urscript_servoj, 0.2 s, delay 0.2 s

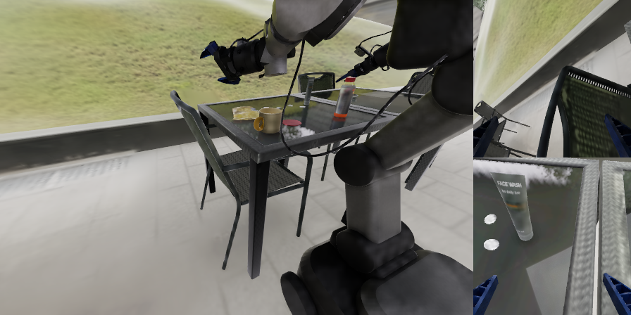R joints 7 -28 -10 -111 131 -47 67, 433 -307 145, 78 23 -58, 26 -96 -3, 102. L joints 10 46 -17 -115 -49 54 47, 429 443 225, 88 45 -17, 18 -64 -75, 102. Camera -294 635 249, 81 -32 -49, -38 -92 -2
servoj([0.1201, -0.4831, -0.1666, -1.9362, 2.2885, -0.8187, 1.1753]) # right
rq_move(0) # right
servoj([0.1717, 0.8108, -0.2992, -2.0025, -0.8571, 0.9485, 0.8190]) # left
rq_move(0) # left

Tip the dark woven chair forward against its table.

servoj([0.1587, 0.8545, -0.3763, -1.9619, -0.7478, 1.1459, 0.9855]) # left
